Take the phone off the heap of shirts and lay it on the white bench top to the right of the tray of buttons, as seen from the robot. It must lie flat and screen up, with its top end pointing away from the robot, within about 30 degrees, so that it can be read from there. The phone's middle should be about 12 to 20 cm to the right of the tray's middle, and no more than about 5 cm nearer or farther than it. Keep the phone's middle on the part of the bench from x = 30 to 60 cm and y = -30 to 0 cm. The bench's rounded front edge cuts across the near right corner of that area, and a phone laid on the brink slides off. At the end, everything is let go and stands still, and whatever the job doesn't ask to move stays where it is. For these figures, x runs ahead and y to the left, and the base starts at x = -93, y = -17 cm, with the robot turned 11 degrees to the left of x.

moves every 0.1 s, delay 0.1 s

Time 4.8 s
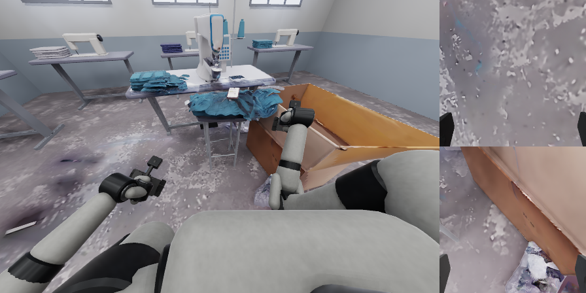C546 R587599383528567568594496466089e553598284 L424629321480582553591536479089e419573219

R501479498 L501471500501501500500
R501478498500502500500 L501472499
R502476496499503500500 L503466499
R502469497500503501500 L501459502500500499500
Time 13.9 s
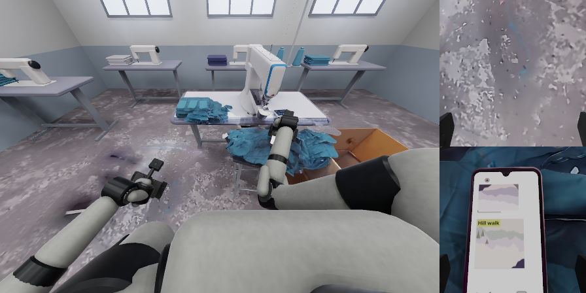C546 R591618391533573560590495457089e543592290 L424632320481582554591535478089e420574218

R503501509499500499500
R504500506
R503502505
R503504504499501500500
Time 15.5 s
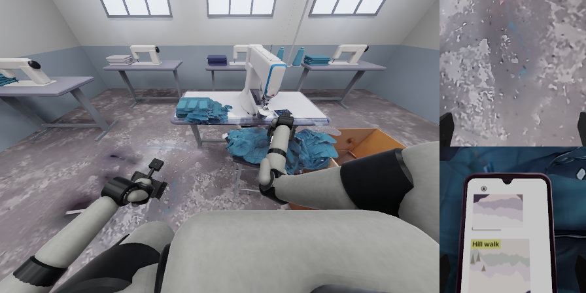C546 R593623396534575557590492457089e544587295 L424632320481582554591535478089e420574218

hold
hold
hold
hold
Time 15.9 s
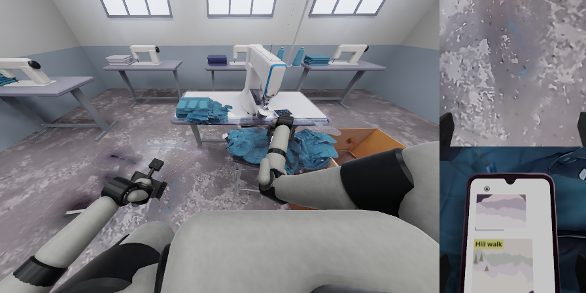C546 R592623396534575558590493457089e544587295 L424632320481582554591535478089e420574218

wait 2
R500503501
R499506501
R498508501
R498506502
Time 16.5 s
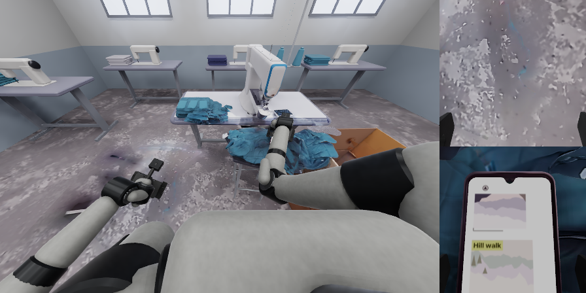C546 R592625397534574558590493457089e544586295 L424632320481582554591535478089e420574218

R499504501
R500503501
R500503501
R500503500
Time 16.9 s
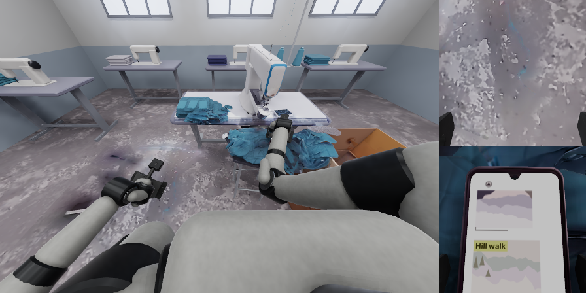C546 R592627397533574558590493458089e544586295 L424632320481582554591535478089e420574218

hold
hold
hold
hold
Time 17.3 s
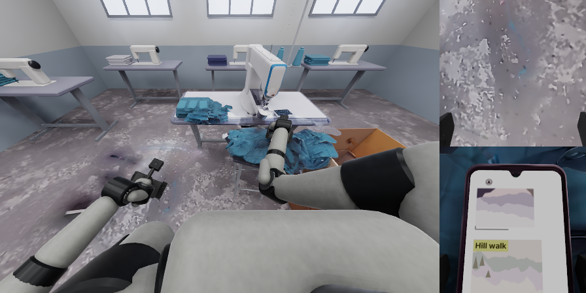C546 R592628397533575558590493458089e544586295 L424632320481582554591535478089e420574218

R500500499500500500474
R500499500500500500474
R500499500500500500486
R500498500500500500487
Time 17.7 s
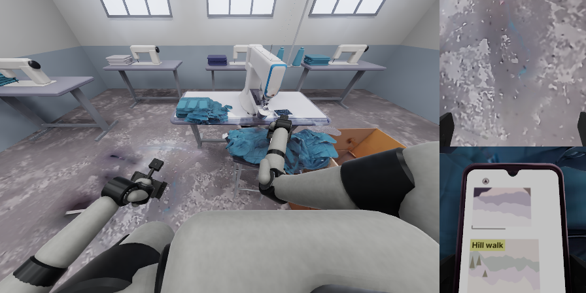C546 R592628397533575558590493457077e544586295 L424632320481582554591535478089e420574218

R500499500500500500487
R500499500500500500487
R502489498
R504479497501499501490
R510467494504494501490
R515459493506490500490
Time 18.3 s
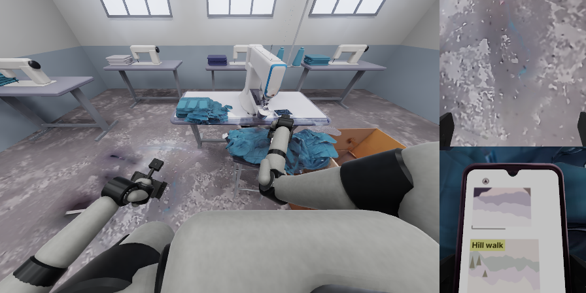C546 R592624396530575558591495459077e546588294 L424632320481582554591535478089e420574218

R527461484506489499490
R532465478506487500490
R533470477506488500490
R532475478505491499490
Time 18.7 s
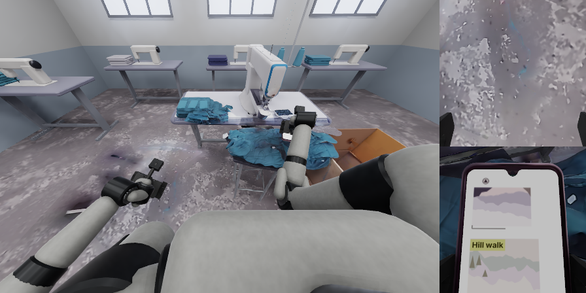C546 R601609390518570569597500474077e559594287 L424632320481582554591535478089e420574218

R519486487502495499490
R506492496
R497495501
R495495502
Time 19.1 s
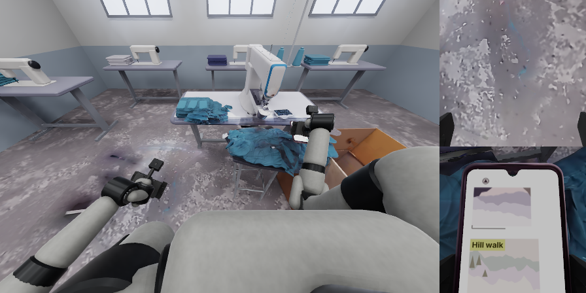C546 R609606385516568571598499479077e569597282 L424632320481582554591535478089e420574218

R496495502
R497495502
R498496501
R499496501
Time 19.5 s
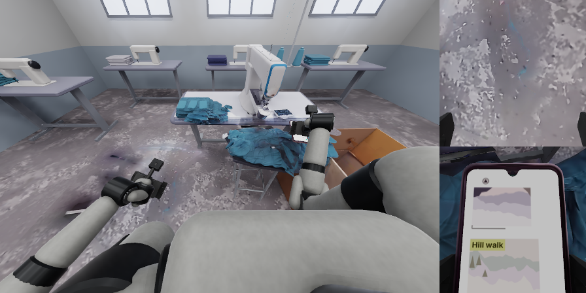C546 R608605385515568572598500480077e569597282 L424632320481582554591535478089e420574218

R499497501
R500498501
R500498501
hold
hold
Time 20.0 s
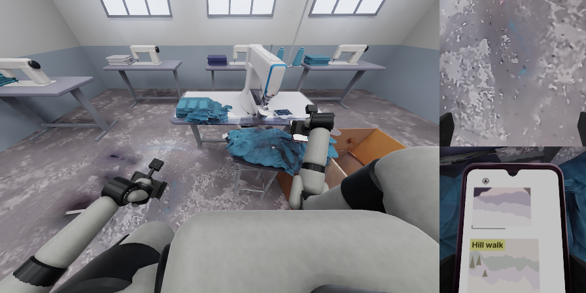C546 R608605385515568572598500480077e569597283 L424632320481582554591535478089e420574218

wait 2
B505497500
B509494500
B512491500
B514488500
B514487500
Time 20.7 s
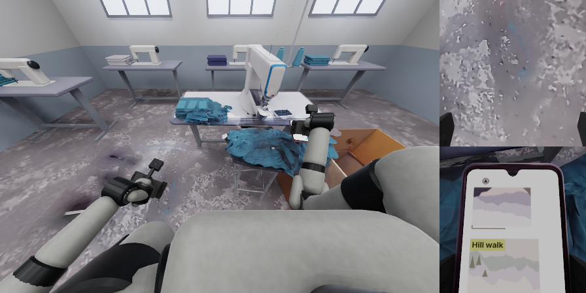C546 R608605385515568572598500480077e569597283 L424632320481582554591535478089e420574218

B514487499
B514487499
B514487499
B514487500
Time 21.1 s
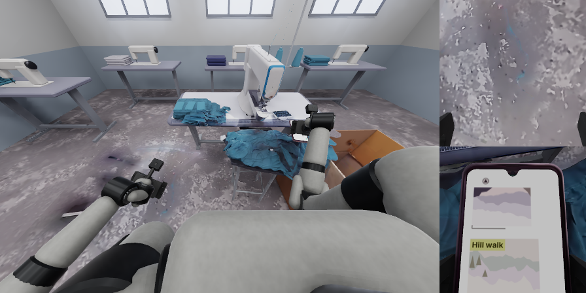C546 R608604385515568572598500480077e569597283 L424632320481582554591535478089e420574218

B514487500
B514487500
B514487499
B514487499
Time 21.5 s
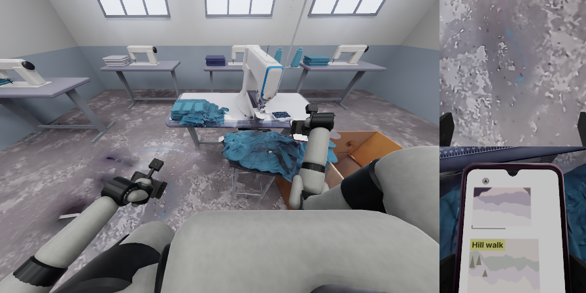C546 R608604385515568572598500480077e569597283 L424632320481582554591535478089e420574218

B515487500
B515486500
B515486499
B514486499
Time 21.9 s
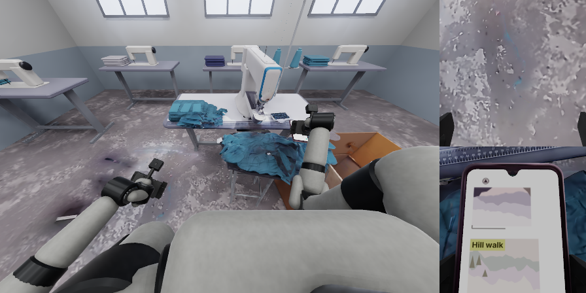C546 R608604385515568572598500480077e569597283 L424632320481582554591535478089e420574218

B514487500
B514487500
B514487499
B514487499
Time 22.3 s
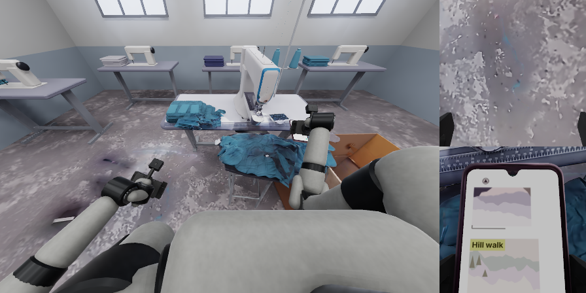C546 R608604385515568572598500480077e569597283 L424632320481582554591535478089e420574218

B514487500
B514487500
B514487499
B514487499
